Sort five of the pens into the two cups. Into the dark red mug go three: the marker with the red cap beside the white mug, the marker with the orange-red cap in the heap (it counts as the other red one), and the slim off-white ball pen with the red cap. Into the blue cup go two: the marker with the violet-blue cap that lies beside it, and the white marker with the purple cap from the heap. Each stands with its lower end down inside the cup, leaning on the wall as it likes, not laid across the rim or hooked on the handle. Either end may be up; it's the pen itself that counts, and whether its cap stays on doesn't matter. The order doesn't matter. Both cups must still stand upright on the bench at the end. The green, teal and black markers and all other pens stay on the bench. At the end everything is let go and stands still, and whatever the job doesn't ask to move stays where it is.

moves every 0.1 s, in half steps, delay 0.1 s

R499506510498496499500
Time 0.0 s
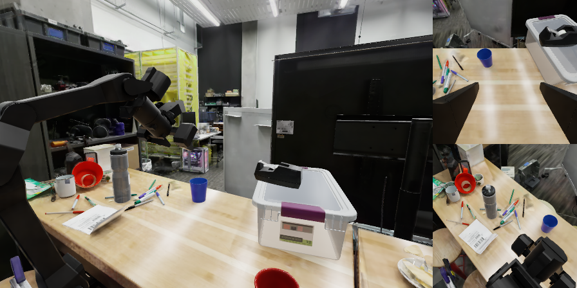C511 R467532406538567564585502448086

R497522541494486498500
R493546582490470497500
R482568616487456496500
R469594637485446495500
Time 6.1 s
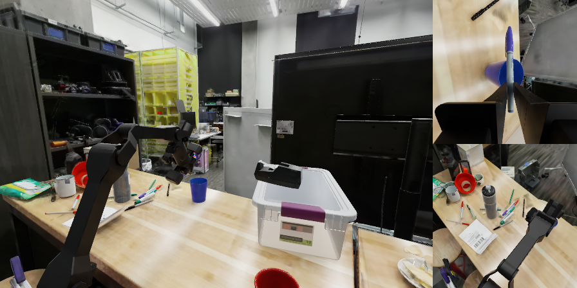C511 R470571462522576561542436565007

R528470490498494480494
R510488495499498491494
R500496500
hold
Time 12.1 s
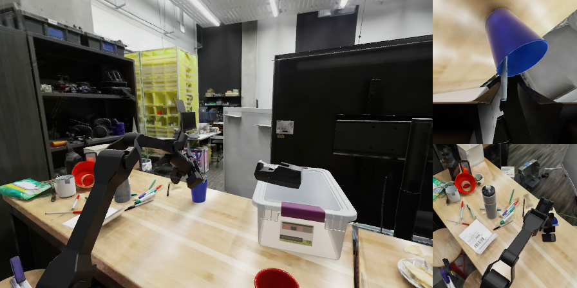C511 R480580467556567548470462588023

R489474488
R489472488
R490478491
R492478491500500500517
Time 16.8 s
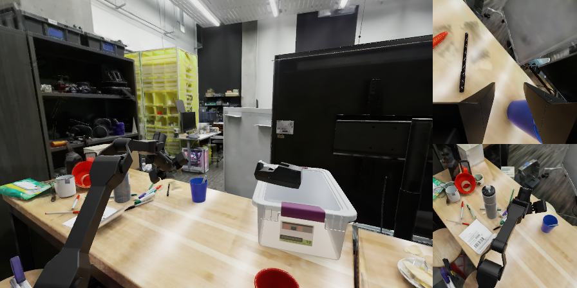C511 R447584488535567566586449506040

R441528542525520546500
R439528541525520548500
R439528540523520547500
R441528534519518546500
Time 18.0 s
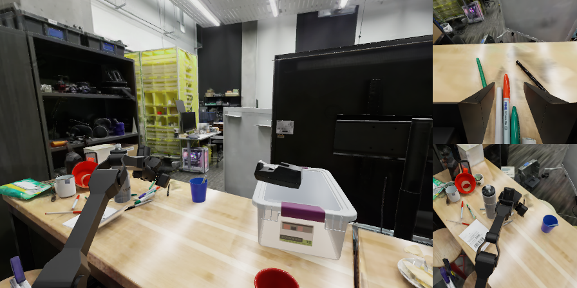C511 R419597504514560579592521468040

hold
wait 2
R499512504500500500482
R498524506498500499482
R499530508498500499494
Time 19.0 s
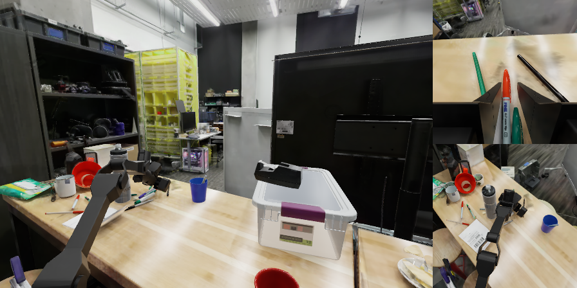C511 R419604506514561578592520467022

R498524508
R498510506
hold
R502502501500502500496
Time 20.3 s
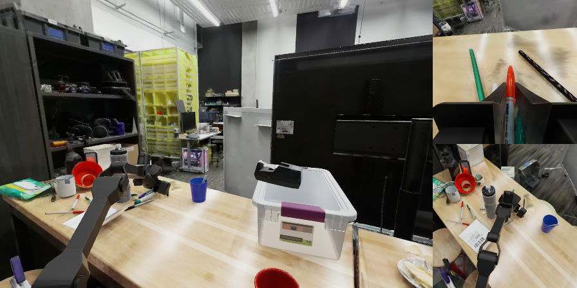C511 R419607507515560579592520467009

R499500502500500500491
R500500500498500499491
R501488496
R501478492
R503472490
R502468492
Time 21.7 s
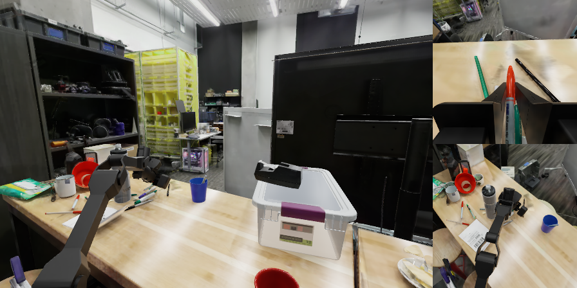C511 R420598504515561578592520467009

R502496501
hold
hold
hold
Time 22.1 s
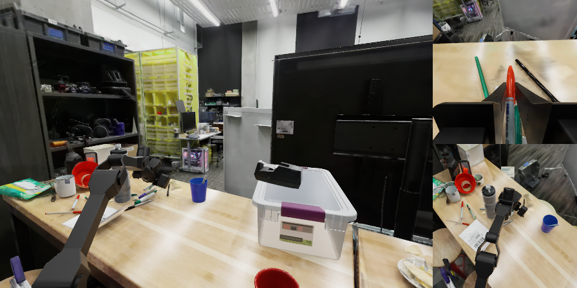C511 R420598504515561578592520467009

hold
R518492495499504502491
R569470480498516512491
R638438454497534524491
R694414417493550536491
R724398374494562544491
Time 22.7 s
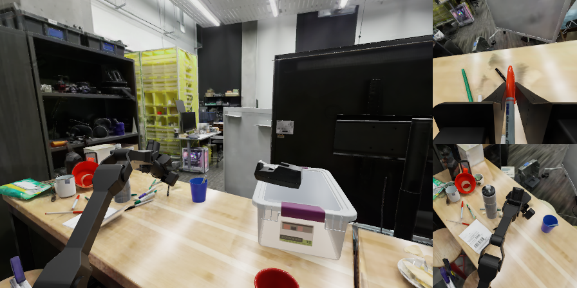C511 R438590497520564574583528452009

R728390329497572549491
R711390292500578552491
R678394267502580553491
R635406258505580552491
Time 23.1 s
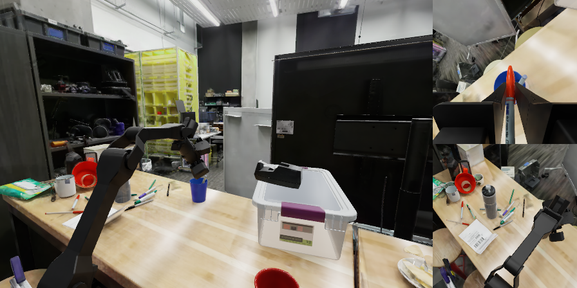C511 R482566462533574559535548420009

R587424270508574547491
R548440301509564538491
R522458350507550530491
R507474410505530516491
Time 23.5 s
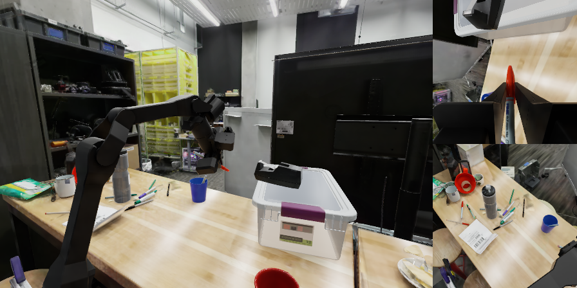C511 R499550419536581546478555419009

R501492465502512507491
R500502494
R499500502
hold
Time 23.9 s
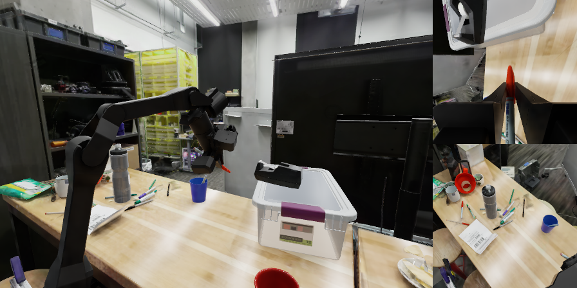C511 R500548411536582544468555423009

hold
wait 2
R510508488499508504491
R537526457499526516491
R569550413498552533491
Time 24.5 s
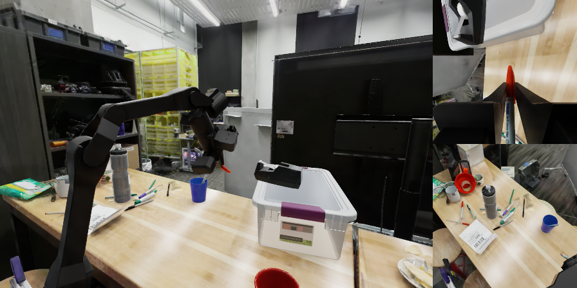C511 R501549409536583542464554424009

R589570371500574546491
R588580341503590551491
R577580323504598554491
R556576323506598554491
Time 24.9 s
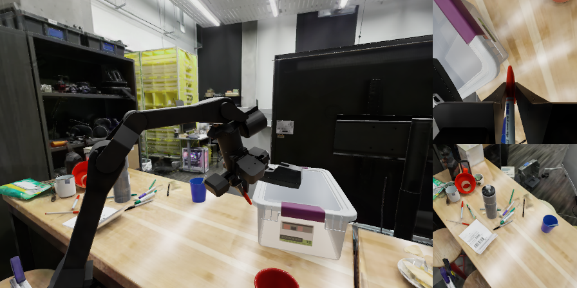C511 R518563381526593525416535457009

R534564339506590548491
R516548371506572535491
R506528422504544522491
R501510469501518509491
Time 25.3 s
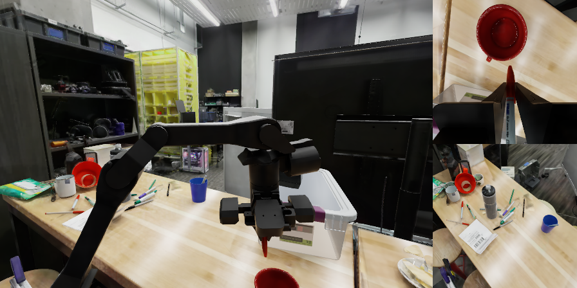C511 R523575349509598517401506516009

R499502496
hold
hold
hold
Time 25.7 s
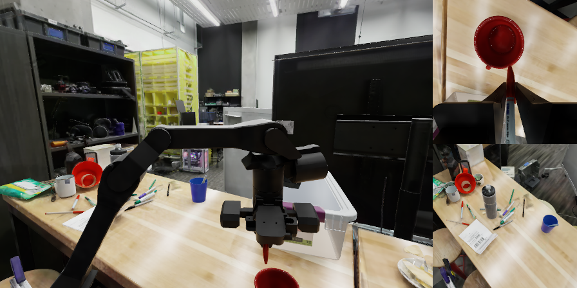C511 R523576349508598517402505517009

hold
R510502495506506500491
R522504490511512497491
R518504491509508499491
R518506491507510498491
R521508492511512499491
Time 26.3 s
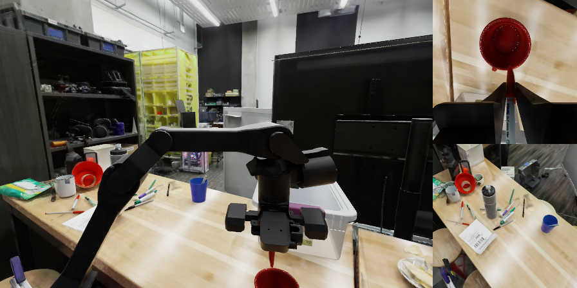C511 R526576348510597521403505523009

R517504493509510499491
R506514494
R501522492
R499528489
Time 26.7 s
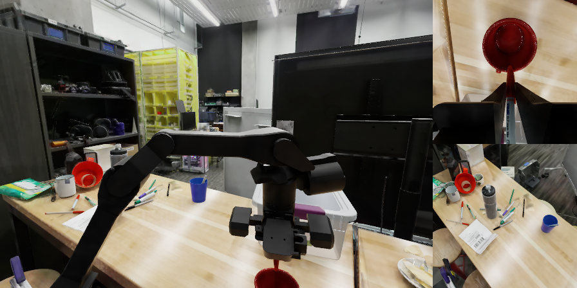C511 R528579346512596525404505529009

R500528487
R499526489
R499528489
R499528489
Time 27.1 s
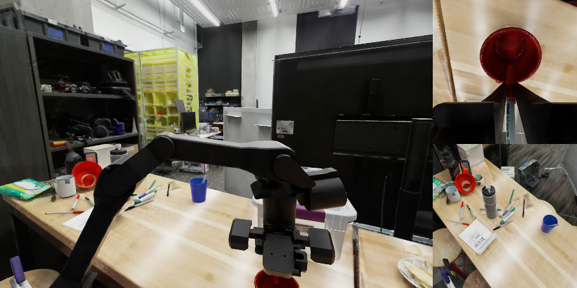C511 R528585344512596525404504529009

R499526489
R498526487
R499526489
R500528487
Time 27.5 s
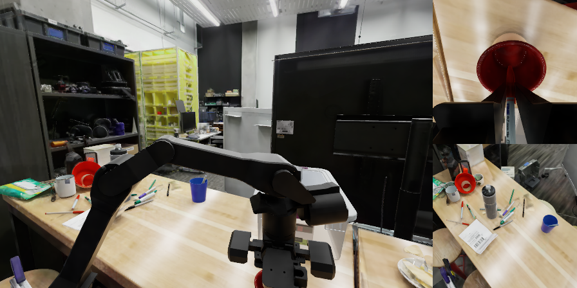C511 R528590342512596525404504529009

R499528489
R499526489
R499526489
R500518494
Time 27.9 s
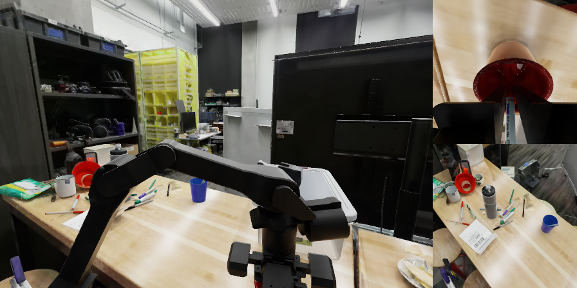C511 R527595339512596525404505529009

R499506497
hold
R500502500498500499514
R500500500498500499514
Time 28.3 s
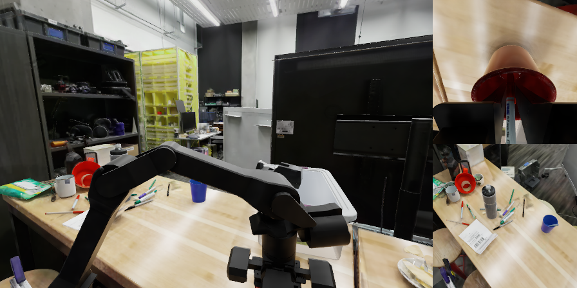C511 R527596339512596525404505529009

R500500500500498500513
hold
hold
hold
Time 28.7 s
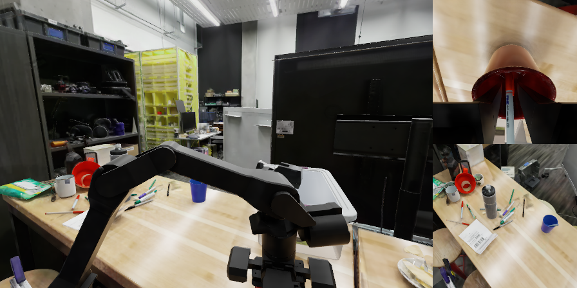C511 R527596339512596525404505528022

hold
R499490497
R497478495
R497472497
R497468495
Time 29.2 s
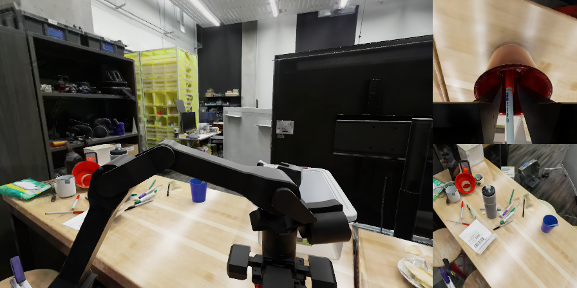C511 R527594338512596525404505528022

R497472495
R497474497500500500518
R497472497498500499518
R497472495500500500507
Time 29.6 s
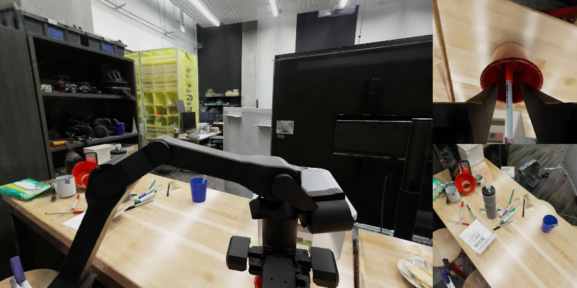C511 R527588338512596525404505528038

R497482497
R500492500
hold
hold
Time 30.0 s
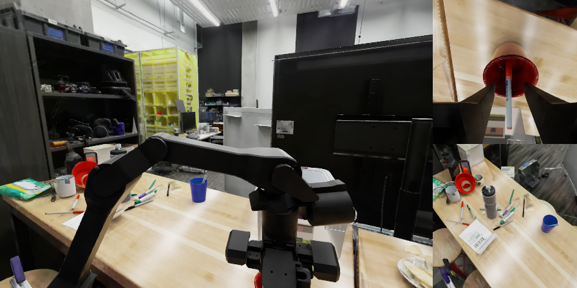C511 R526585337512596525404505529040

hold
hold
R494492513497494497500
R476466551491474489500
R447434594484450478500
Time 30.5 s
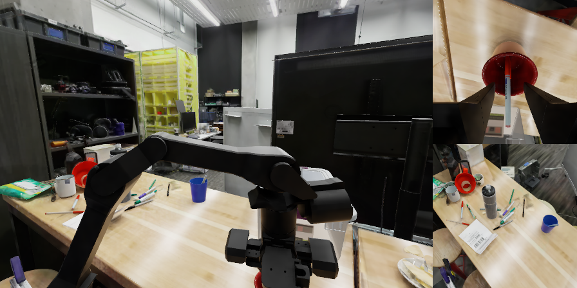C511 R525584339513596524403506525040

R420410620481432469500
R396404622478422464500
R382406609479422462500
R381418586482428463500
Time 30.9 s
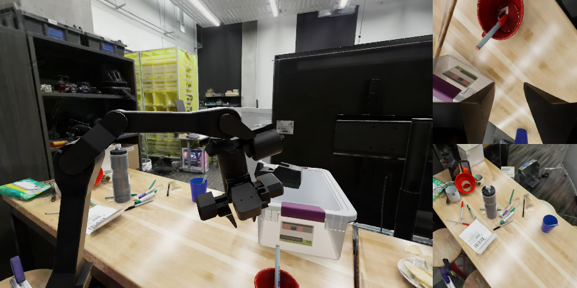C511 R509566363523595521407528475040

R400438559487442469500
R435464532491464481500
R474486511496486492500
R494498500
